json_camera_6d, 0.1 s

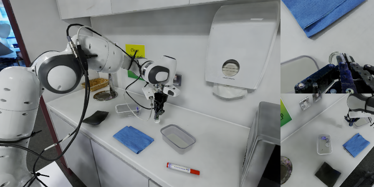R 91 137 848, -14 91 38, -18 -40 90, 5. Camera 574, -4 -91 -42
{"arm": {"position": [0.091, 0.137, 0.848], "rotation": [-0.973, -0.060, -0.224, -0.182, -0.402, 0.897], "gripper": 0.005}}

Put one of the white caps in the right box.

{"arm": {"position": [0.119, 0.149, 0.817], "rotation": [-0.971, 0.015, -0.237, -0.223, -0.394, 0.892], "gripper": 0.000}}
